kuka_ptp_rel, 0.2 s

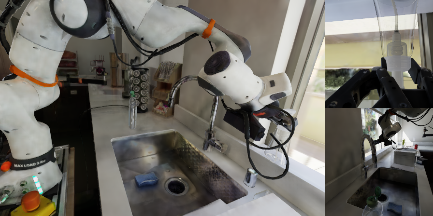R joints -30 29 7 -92 80 172 -89, 748 -384 263, 82 -17 -54, 22 98 2, 38. Camera 169 -626 455, 44 84 -31, 89 -45 6

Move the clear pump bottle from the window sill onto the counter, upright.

PTP_REL {A1 -1.09, A2 0.50, A3 0.05, A4 0.76, A5 11.49, A6 6.03, A7 -7.79}
GRIP(0.5)
